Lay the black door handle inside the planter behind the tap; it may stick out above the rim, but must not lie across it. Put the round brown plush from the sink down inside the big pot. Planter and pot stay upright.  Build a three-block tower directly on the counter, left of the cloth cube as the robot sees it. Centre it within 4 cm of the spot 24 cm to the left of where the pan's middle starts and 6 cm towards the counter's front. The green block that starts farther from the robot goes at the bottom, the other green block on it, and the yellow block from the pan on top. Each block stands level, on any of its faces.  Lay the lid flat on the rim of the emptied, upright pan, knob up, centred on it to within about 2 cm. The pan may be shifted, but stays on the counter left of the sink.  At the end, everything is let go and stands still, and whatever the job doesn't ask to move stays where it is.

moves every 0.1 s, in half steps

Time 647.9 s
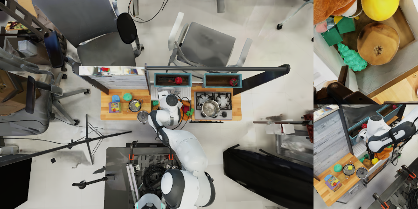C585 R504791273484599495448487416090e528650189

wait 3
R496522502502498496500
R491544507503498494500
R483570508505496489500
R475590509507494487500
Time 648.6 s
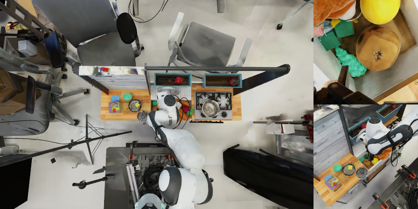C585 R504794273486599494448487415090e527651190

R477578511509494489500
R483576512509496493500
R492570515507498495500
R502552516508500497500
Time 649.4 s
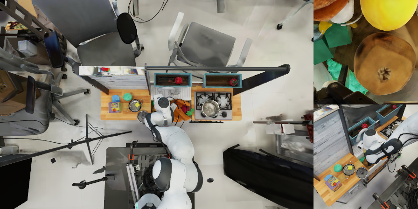C585 R500813272490599494449490414090e521665195

R497536512508498499500
R497530510508498499500
R497526508508498499500
R497524506506498499500
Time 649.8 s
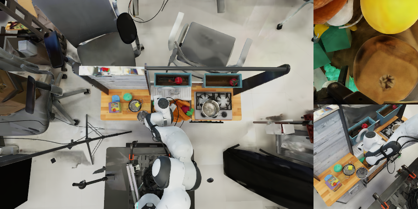C585 R500817271490599494449490414090e520668195

R496524504506498499500
R497522506506498499500
R497516508508498499500
R497510510508498499500
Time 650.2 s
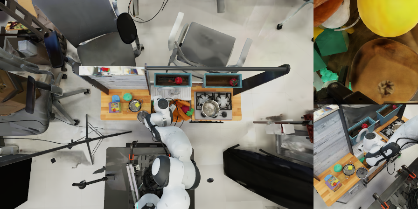C585 R499819271490599494449490414090e520670195

R499506510508498499500
R499504510506498497500
R501504510506498497474
R499504506506498499474
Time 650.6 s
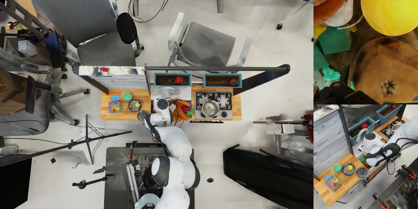C585 R499819272491600496450492414081e520670195

R498504504504500500477
R500504500502500500488
R500504498
R500504496
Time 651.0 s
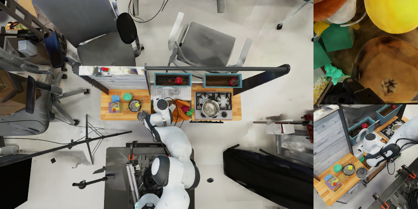C585 R499819272491600497450493414067e520670195

R500504496
R500502496
R500502496
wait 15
R499478492
R499454488
R499424488
R499398490
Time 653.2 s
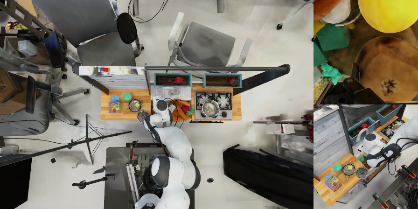C585 R498817271491600497450493414067e520667195

R514372498500508500490
R527358503500514498490
R559354505500520498490
R585358502498524500490
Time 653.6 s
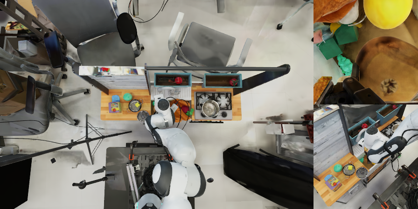C585 R504803273494600499444496417067e522655193

R604368498496524500490
R614378497496522502490
R604394494496520502490
R588408496496518504490
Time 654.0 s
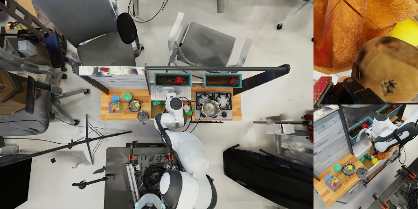C585 R521791273496600500435498424067e528646188

R574416497496516504490
R568424500496516504490
R572426500496516504490
R579428501498516502490
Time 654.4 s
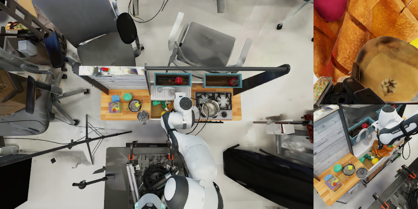C585 R533784273497600500428498431067e531642184

R587430504498516502490e515468476
R591434508498516502490
R594436509498514502490
R564446513498508504490
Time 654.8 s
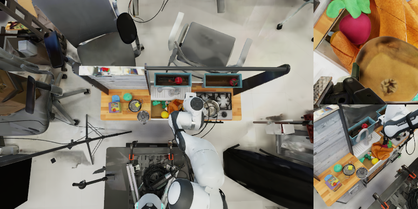C585 R549778272499600500421499439067e534639181

R562448513498508504490
R566450515498508504490
R578446515498510504490
R588446516500510504490
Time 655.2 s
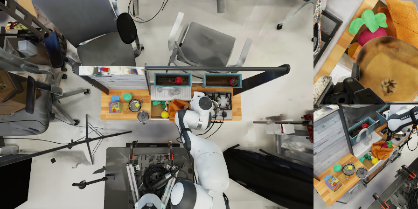C585 R560774272500600499417499445067e536639179

R593446518500512504490
R593450518500512504490
R591456520500510504490
R591460522501510506490
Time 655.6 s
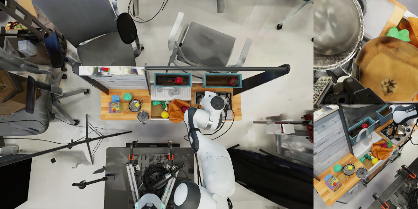C585 R575769271502600498412501452067e539640178

R589464524501510506490
R563472523503506508490
R557474524503504508490
R551476522503504508490
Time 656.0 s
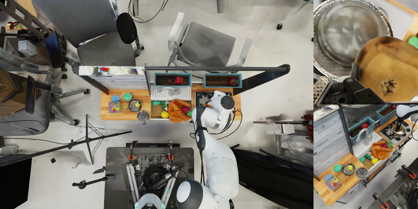C585 R586767271503600498410502457067e541643177

R551474522503504508490
R547474523503504508490
R541474521503502510490
R527476521503500510490
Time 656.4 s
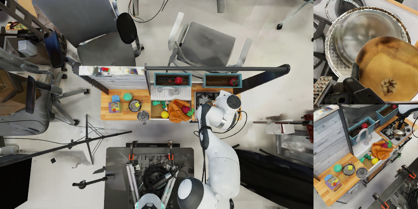C585 R593766272504600498408503460067e542646178

R523478522503498510490
R518478520503498510490
R518478518503498508490
R518476518503500508490
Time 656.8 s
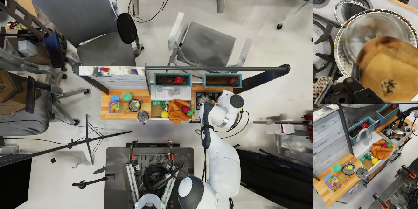C585 R596766272504600498408503462067e543649178

R518476516503500508490
R516476516503500510490
R510478517503498510490
R506478515503498510490
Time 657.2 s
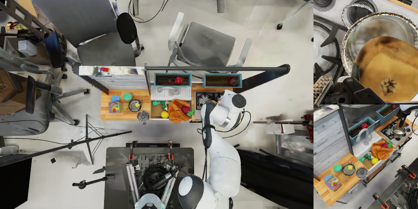C585 R598766272504600498407503463067e543650178

R502480516503496510490
R500478516503496510490
R498478514503496510490
R498478514503496510490
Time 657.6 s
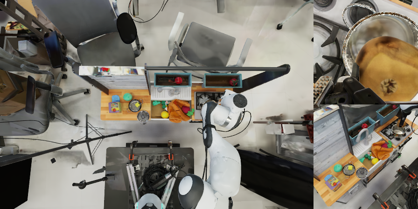C585 R599765273503600498407502463067e543651178

R498480514503496508490
R497486512503496506490
R497494508
R496502502
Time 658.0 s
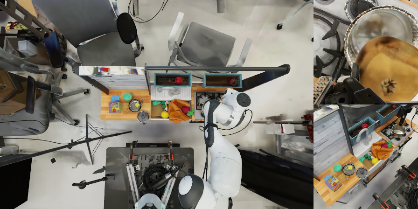C585 R599762274500600499408500461067e543651179

R498504498
R500504498
hold
hold
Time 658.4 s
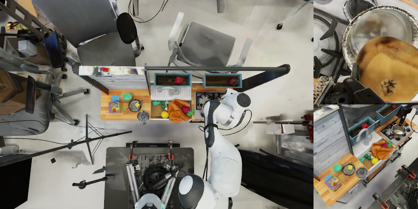C585 R598763274500600499408499461067e544652178

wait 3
R504518500
R506540499
R508566497
R508582499
R510568501
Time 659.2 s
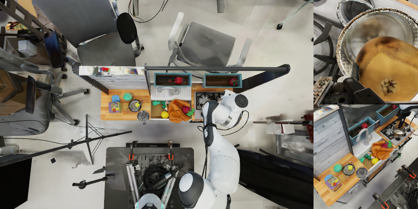C585 R597771273497600498408497461067e544656179

R513562505503500494490
R517552506503500494490
R517544506501500492490
R517540506501498492490
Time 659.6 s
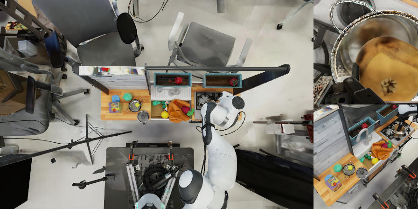C585 R597779273496600499407496462067e545662179

R517532508501498492490
R515528508501498490490
R513524507501498490490
R511524505499498490490
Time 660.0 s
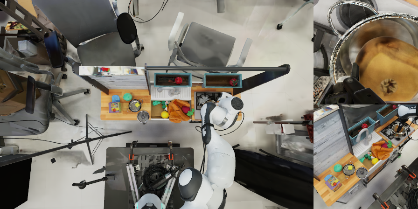C585 R597782273496600499407496462067e545665180

R508524503499498490490
R510524503499498490490
R510520503499498490490
R512514503499498490490
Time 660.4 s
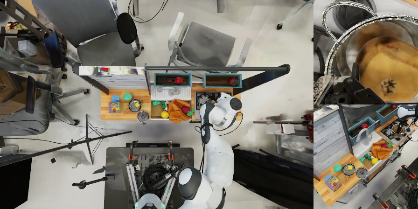C585 R597785272496600499407496463067e545667180

R513510505501498490490
R513506505501498490516
R513506505499498490516
R512506503499498490516
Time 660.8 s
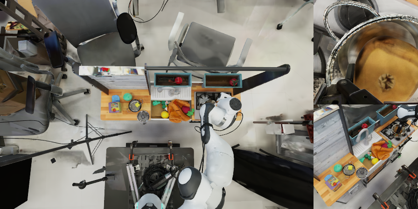C585 R597785272496600500407497462077e545667180

R508506503499498492506
R506504503499498494500
R504502502
hold
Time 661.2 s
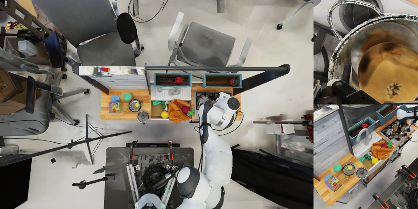C585 R598786273500600499408499460083e544667181

hold
hold
hold
hold
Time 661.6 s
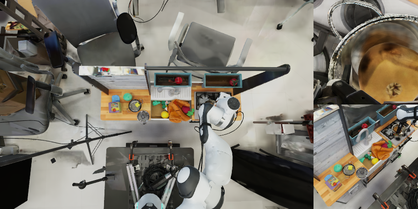C585 R599786273500600499408500461083e544667181

hold
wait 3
R496476496
R493454493
R489420491502502500460
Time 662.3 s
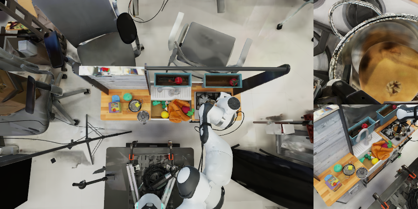C585 R599784274501600500408501462082e544666181

R483394488502502500460
R453400477504504498464
R423416465506504497474
R404440455504504498485
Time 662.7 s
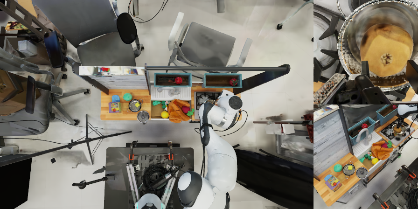C585 R598773276504600504407505464048e543656180

R389468444502504500495
R382488439502504500500
R382500441
R383508443502504498500
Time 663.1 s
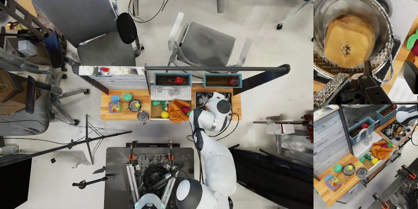C585 R582772274505600507406507466043e540643178

R387510447
R396510450502504496500
R398510453502504496500
R400508457503504494500
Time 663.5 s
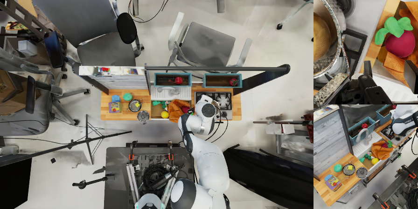C585 R567777272507599509406510468043e536639180

R403510459503504494500
R429500462
R432500466502504496500
R430500472502506496500
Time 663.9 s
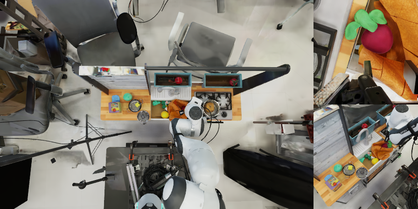C585 R556780271509599511406512469043e530637183

R419506475502506496500
R435502475
R431504480502504496500
R432506484504504496500
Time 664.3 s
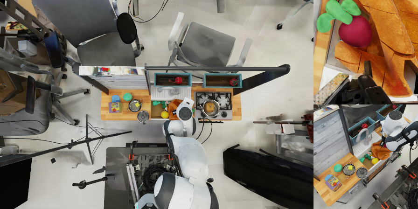C585 R545783271511599513405514472043e523637186

R424510487504504496500
R440508485
R437512491502504498500e438494519
R435516497504504498500e434502522
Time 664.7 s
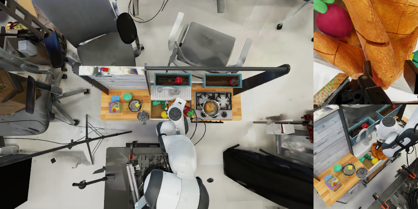C585 R533786273513598515405517473043e514637190

R426524501504506498500
R441520497502506498500
R442524501502508498500
R442528507502508498500
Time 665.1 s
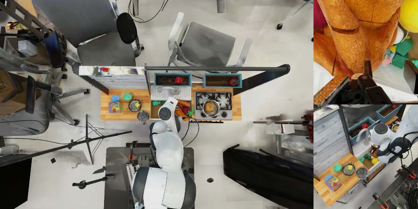C585 R522789275515597517405519474043e504640194

R437534515504508498500
R453528511504506500500
R461536515504506498500
R472538515504508498500
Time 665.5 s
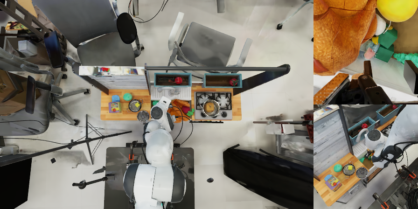C585 R513793277517597518405521475043e497644196

R478540517504508498500
R480540514504508498500
R483534512504508500500
R493526507504506500500
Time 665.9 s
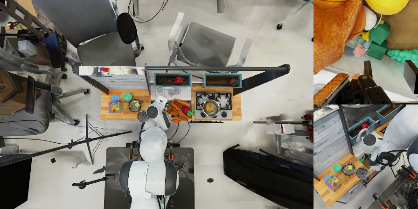C585 R508799280518596520405523477043e492649198

R501522506502506500500
R508520503502506500500
R510520503502506500500
R510520501502506500500
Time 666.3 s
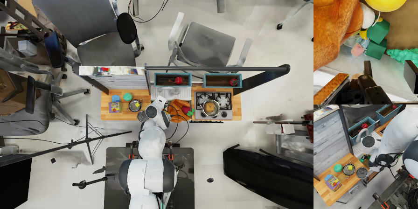C585 R508801281519596521405523478043e490652199

R508522501502506500500
R506522499502506500500
R506516499
R506510497
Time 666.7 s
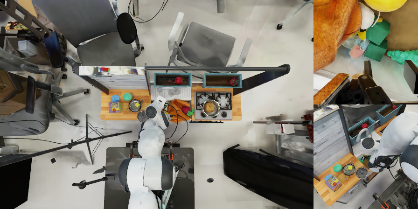C585 R508804282520596521405524479043e490655200

R508504497
R507502495
R509500493
R509502493
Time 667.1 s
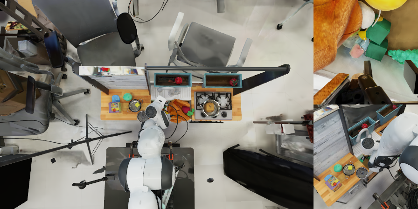C585 R508804282520596522405524480043e489655200

R507502493
R503502492
R501500494
R499498494
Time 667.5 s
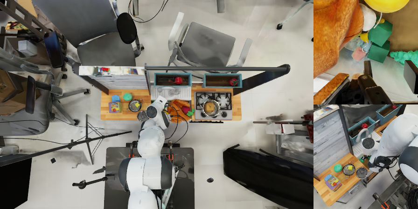C585 R509805282520596521405524482043e489656200

R499498494
R499498494
R499498494
R500496496
R500496498
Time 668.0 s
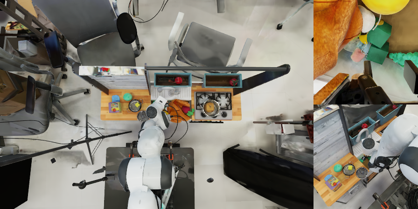C585 R509805281520596521405524482043e489656200

R500496500
R500496500
R500496500
R505516506
R507534511500504500500
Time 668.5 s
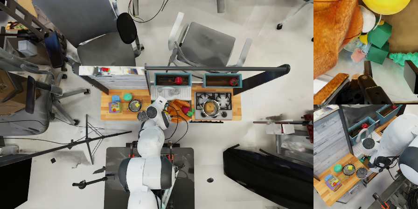C585 R509805281520596521405524481043e489656200

R514558515498506500500
R516574520498506500500
R519576524498506500500
R517572526
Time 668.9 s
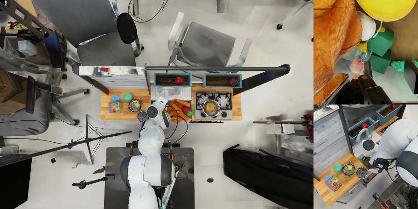C585 R510811281520596520404524483043e489662201

R515564526
R511548525500504500500
R507542523
R506538521
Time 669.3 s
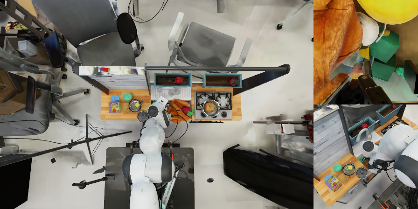C585 R511817283521596521404524484043e490668201

R508538519
R508534517
R508534515
R508536513
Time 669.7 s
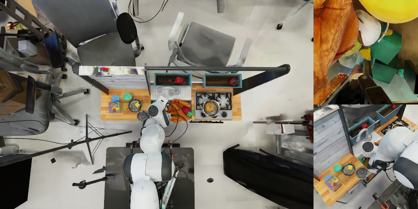C585 R512819284521595521404525484043e490671201

R507538511
R507534511
R505530509
R505524509
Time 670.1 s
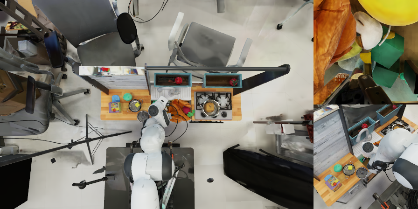C585 R512821284521595521405525484043e491673201

R505522509
R503520510
R503518510
R503516510
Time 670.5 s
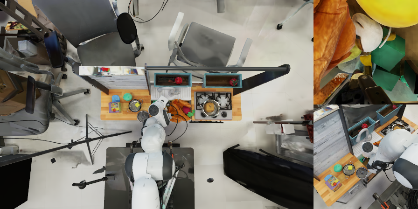C585 R513822284521596520404524485043e492674201

R503510510500502502460
R503508506500500500460
R502508504500500500461
R500510498500500500467
